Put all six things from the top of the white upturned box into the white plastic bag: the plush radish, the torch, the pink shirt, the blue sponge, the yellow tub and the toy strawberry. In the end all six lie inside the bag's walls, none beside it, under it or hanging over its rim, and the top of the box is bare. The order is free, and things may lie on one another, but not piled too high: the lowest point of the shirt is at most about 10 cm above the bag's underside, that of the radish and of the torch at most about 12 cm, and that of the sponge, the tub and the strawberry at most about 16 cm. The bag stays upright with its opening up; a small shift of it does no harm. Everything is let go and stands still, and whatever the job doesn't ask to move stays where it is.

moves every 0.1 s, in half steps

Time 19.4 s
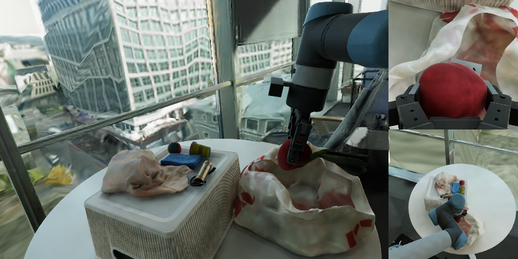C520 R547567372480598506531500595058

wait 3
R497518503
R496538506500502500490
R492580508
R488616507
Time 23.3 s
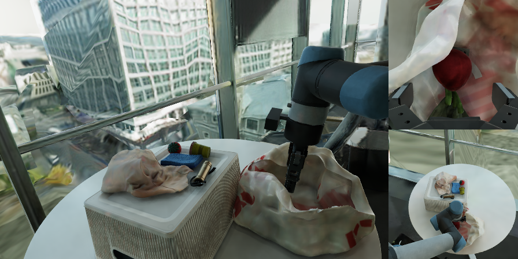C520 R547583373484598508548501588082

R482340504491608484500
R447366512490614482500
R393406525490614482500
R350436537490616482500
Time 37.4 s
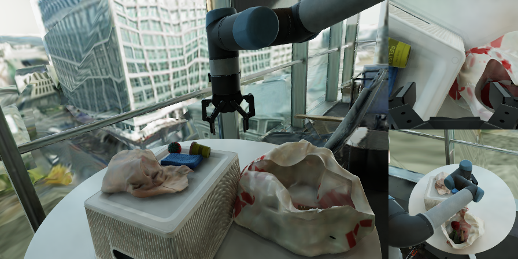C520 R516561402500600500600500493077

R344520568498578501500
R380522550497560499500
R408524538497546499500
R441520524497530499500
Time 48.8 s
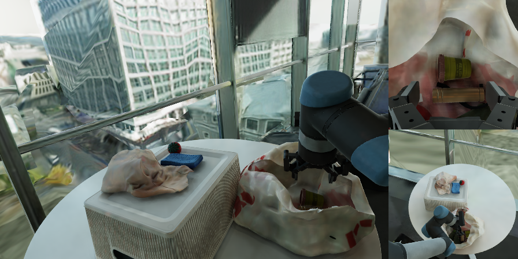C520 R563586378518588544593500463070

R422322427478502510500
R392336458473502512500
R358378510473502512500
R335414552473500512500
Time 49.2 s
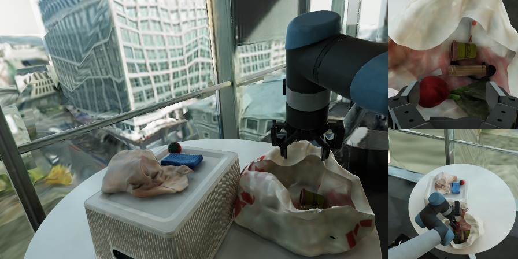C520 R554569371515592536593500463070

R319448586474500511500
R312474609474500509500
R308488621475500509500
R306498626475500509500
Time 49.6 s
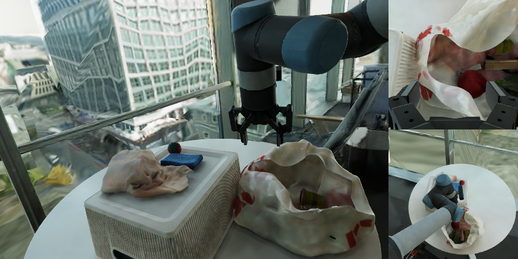C520 R530562384510596524593500463070

R305502629475500509500
R306504631476500510500
R306506631476502510500
R306506631476502510500
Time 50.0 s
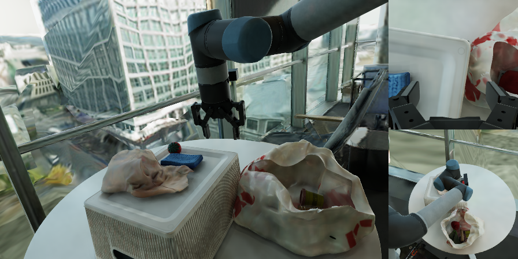C520 R507561399506599515593500463070

R313510626475502509500
R319512621475500509500
R341518606479500507500
R362524593482500508500
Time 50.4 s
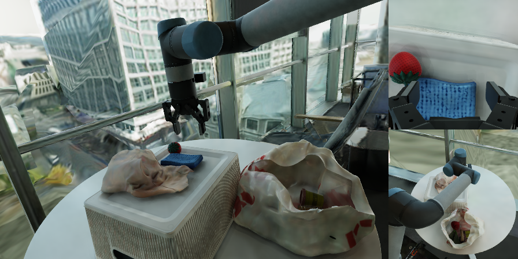C520 R486562414503600505593500462070

R395528570485500506500
R421528554489500505500
R450524535493500503500
R470518522
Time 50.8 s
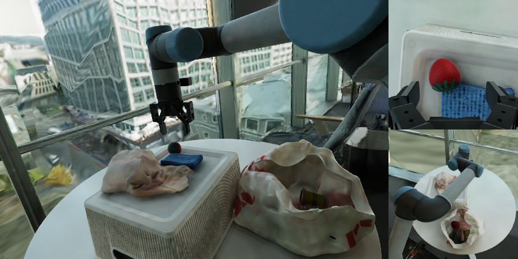C520 R475564421500600501593500462070

R483514512
R490512507
R495510504
R497510503
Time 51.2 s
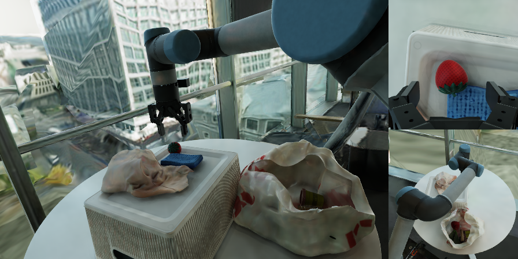C520 R474565422500600500593500462070

R498506501
hold
hold
hold
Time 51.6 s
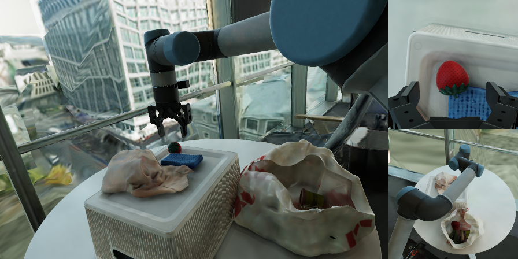C520 R473566422500600500593500462070

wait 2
R502516499
R501532497
R501552497
R503564497
R501562497
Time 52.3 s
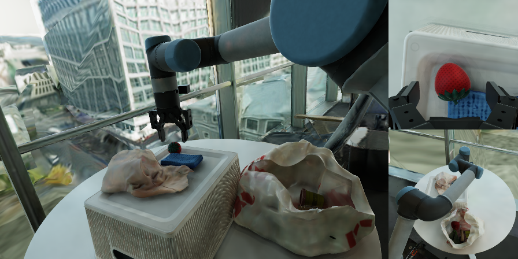C520 R473570422500600500593500462070

R501558497
R501542497
R501530497
R501518497
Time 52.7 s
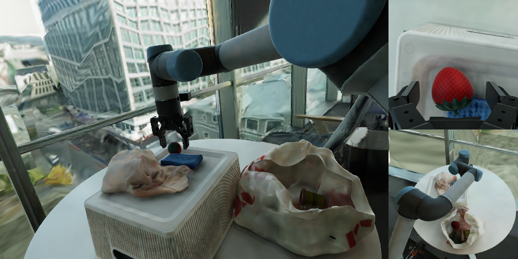C520 R473575421500600500593500462070

R501512497
R501508497
R502506499
R502506499
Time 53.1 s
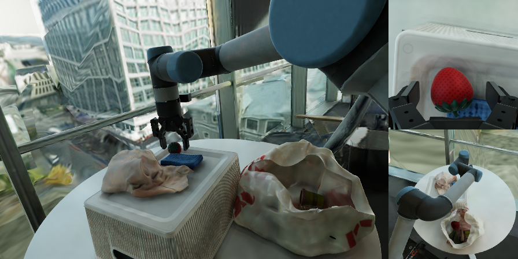C520 R473576421500600500593500462070

R500504500
hold
hold
hold
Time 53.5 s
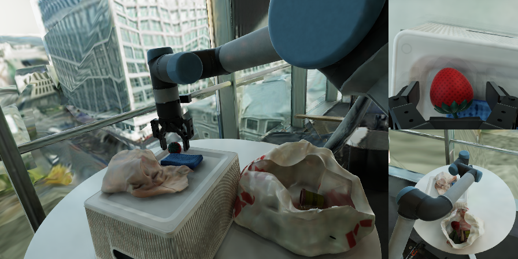C520 R474577421500600500593500462070

hold
hold
R500498500500500500460
R500498500500500500460
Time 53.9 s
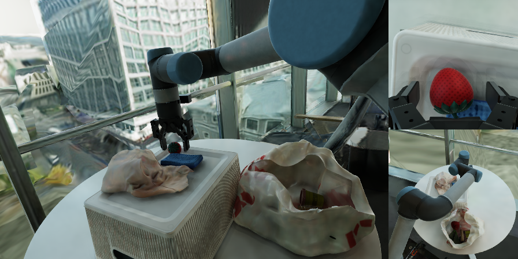C520 R474577421500600500593500462070

R500498500500500500460
hold
R500498500500500500460
R500498500500500500460
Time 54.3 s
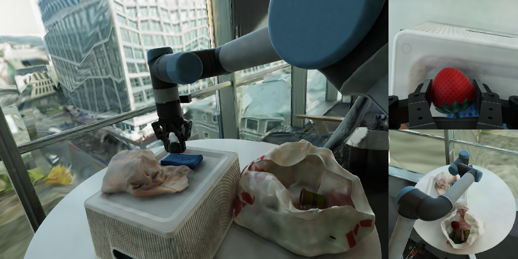C520 R474577421500600499593500462041

R500498500500500500460
R500498500500500500460
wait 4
R500478500
R500456500
R518416490508486499490
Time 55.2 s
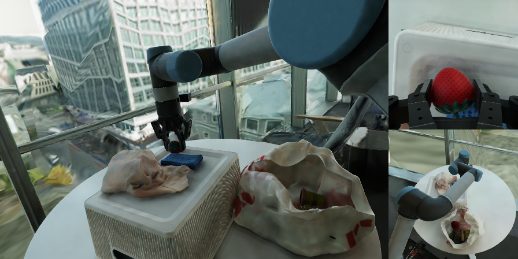C520 R474575421500600499593499462041

R535380480514470498490
R584392452523456497490
R627418427527448497490
R662452405529442496490
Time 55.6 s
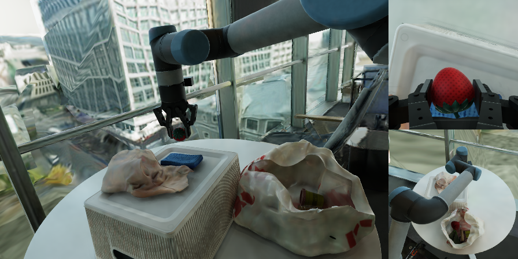C520 R479564418501600505597501474041

R686480390529440496490
R698496383531438495490
R704506378531438495490
R705510375531438495490
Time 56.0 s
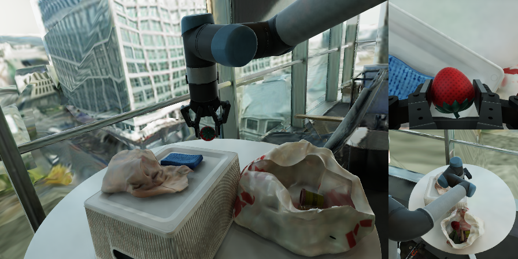C520 R504562404499598519600501503041

R707512374531438495490
R707514374531438495490
R705514375531436497490
R698520379531438495490
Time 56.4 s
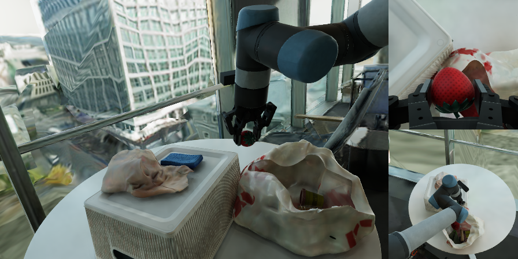C520 R526563391495596529597498525041

R689526383531440495490
R666534395527446497490
R643540407524454496490
R608538429519464498490
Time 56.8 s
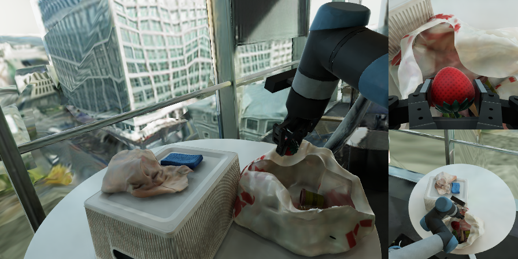C520 R549566377487591539587492549041

R581534445514472498490
R550524465508482499490
R530516478506490499490
R516510486503494501490
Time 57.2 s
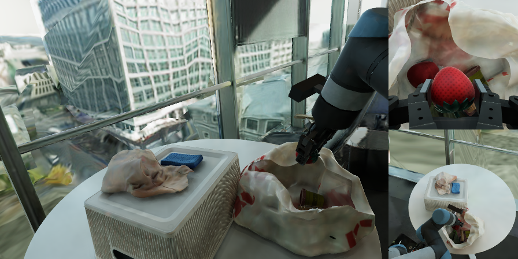C520 R557569372484589542582489556041

R508506492
R505504496
R503502497
hold
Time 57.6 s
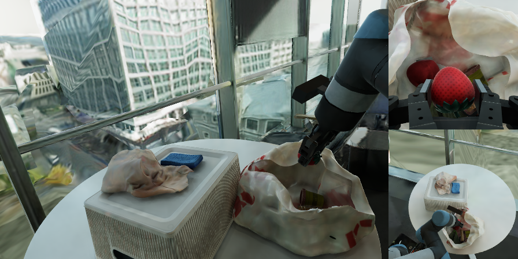C520 R557569372483589542582489557041

hold
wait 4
R496520511499498498490
R494540520499494498490
R486580539499494498490
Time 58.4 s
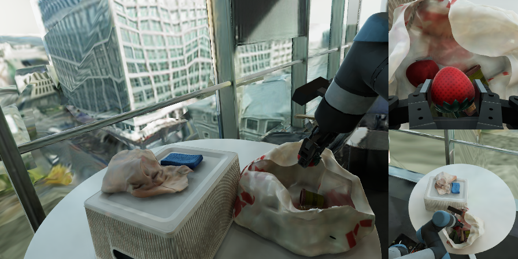C520 R557571372483589542581489557041

R479614553
R473642564
R468660571
R469656568
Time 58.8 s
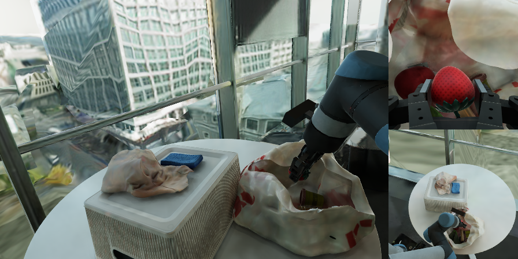C520 R555586380483589541580488559041

R471648563
R475630557
R477616552
R480592544
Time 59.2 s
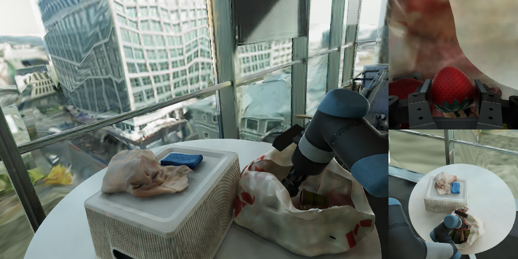C520 R552601386483590541580489559041

R483574536
R489550525
R492532517
R495520509
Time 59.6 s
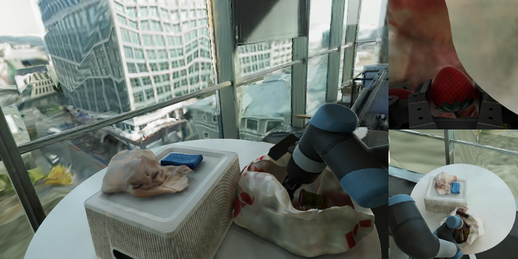C520 R550609390482589542580488559041

R497512503
R498508501
R497506499
R497506499
R497506499
R497506499
R497506499
R499506498
R499506498
R499504498
R499504498
R499506498
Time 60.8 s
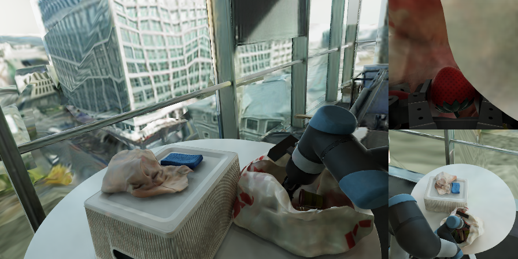C520 R550610391482589542580488559041

R499504498500500500516
R499502498500500500516
R499502498500500500516
R500502496500500500516
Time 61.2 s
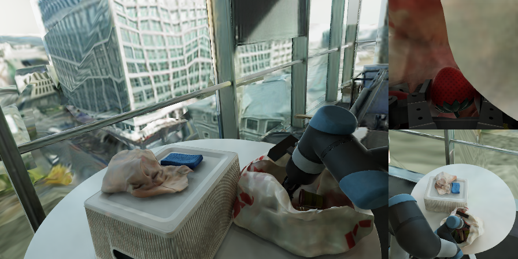C520 R550610391482589542580488559050

R500502496498500501515
hold
hold
hold
